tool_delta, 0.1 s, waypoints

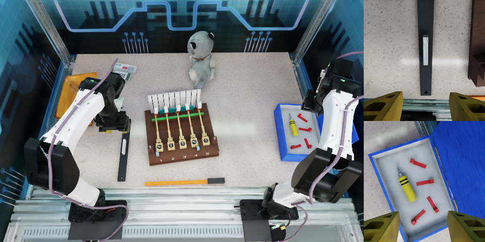R 463 733 472, 28 90 32, 91 -14 -40, 43. L -234 800 422, -1 100 -1, 100 1 1, 41. Camera 956, 0 87 50, 100 0 0

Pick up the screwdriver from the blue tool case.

R486488498506487514499 L499501499500499500501
